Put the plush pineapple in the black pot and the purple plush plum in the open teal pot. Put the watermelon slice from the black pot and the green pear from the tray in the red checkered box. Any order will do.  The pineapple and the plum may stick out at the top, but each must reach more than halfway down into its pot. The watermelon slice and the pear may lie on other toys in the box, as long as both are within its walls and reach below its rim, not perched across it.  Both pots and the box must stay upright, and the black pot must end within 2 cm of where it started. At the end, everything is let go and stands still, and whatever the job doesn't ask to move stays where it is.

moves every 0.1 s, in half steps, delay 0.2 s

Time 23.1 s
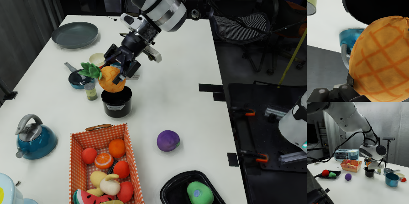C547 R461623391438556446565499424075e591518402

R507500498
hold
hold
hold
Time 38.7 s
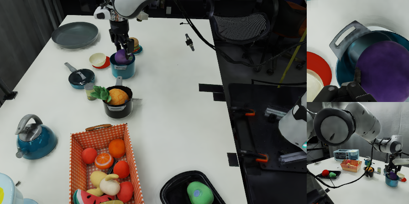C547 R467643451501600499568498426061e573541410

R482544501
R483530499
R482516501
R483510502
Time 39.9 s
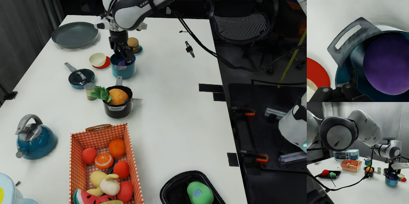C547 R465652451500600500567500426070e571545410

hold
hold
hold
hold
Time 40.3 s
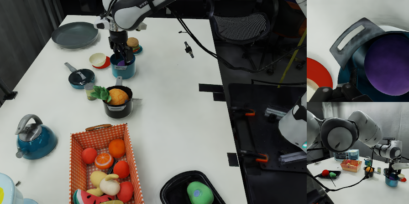C547 R465652452500600500567500425070e570546410

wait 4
R504478498
R504458498
R505412494
R507372488500496500500
R531382438500484500512
R558410390498472499512
R585452348497460498509
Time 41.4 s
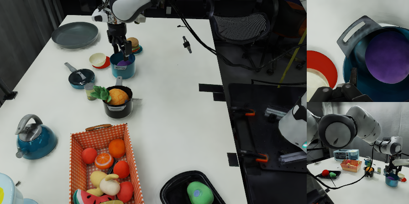C547 R464642452500600501567501426071e572542409

R607482330497456498500
R617496327497452500500
R624498331497452500500
R627496333497452500500
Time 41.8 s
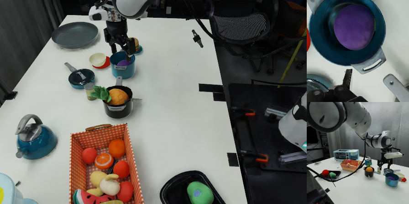C547 R469634431501600501579500438082e578528402

R625494336499452502500
R622492339499452504500
R620492342499454504500
R619492344500454503500
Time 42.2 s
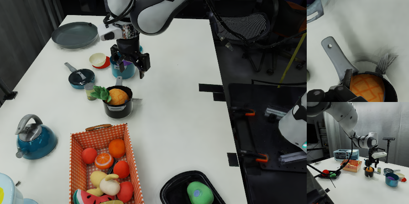C547 R482634405502600500591498458082e587516393

R618492348502454504500
R614492350502454504500
R610494352502452504500
R607494353504452505500
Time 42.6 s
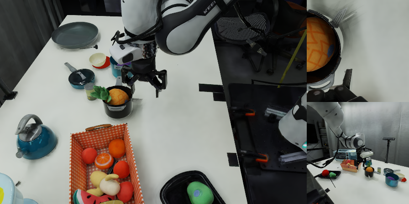C547 R495634379502600498598498480082e596508382

R605494356504454505500
R603494357504454505500
R599494359504454505500
R597496362502454507500
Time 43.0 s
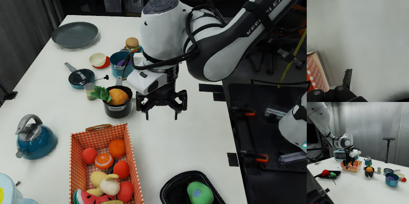C547 R509634353503600498600497503082e605503370

R593498364502454507500
R588498371502454507500
R583498374502456507500
R565500404502464507500
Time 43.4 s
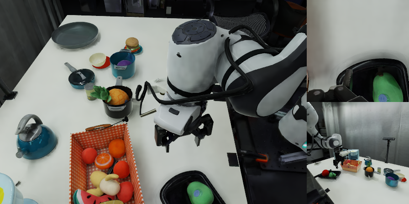C547 R522633328503600499597497526082e613501360

R548502431501474506500
R532504462501482506500
R522504479499488504500
R517504485499490504500
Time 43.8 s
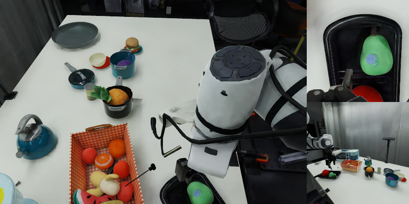C547 R532632310502600500590498543082e617500356

R517504485499490504500
R512504491499492504500
R508504499499494504500
R506504505
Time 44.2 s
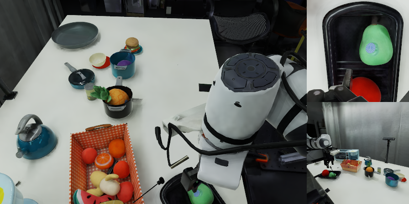C547 R534632306502600500589498546082e618500355

R504504508
R504504508
R504504508
R504504508
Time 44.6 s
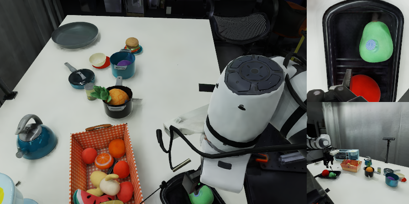C547 R534632305502600500588499547082e618500355

R504502508
R502500507
R499498504
hold
